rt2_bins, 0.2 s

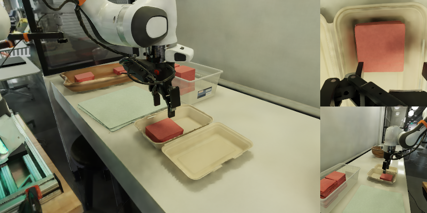R 431 -229 84, 2 1 -100, 22 97 2, 88. Camera 25 -689 409, 58 68 -45, 75 -66 -5

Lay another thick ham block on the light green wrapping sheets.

0 130 150 135 133 132 116 0
